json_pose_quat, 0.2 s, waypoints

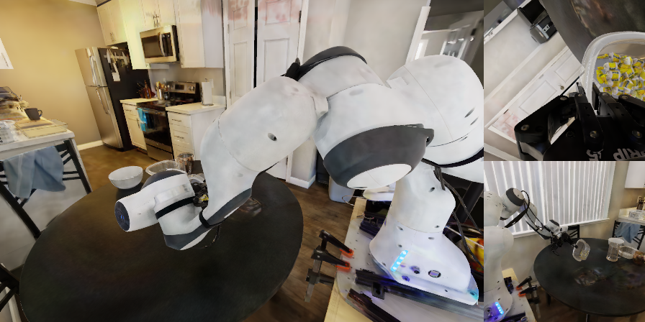R 595 117 171, 10 -95 -30, 64 30 -71, 13. Camera 138 585 564, 51 -76 -41, -83 -56 -1
{"arm": {"position": [0.595, 0.117, 0.171], "rotation": [0.242, 0.250, 0.768, -0.538], "gripper": 0.013}}

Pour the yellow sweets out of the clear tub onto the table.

{"arm": {"position": [0.597, 0.129, 0.174], "rotation": [0.279, 0.235, 0.707, -0.606], "gripper": 0.000}}
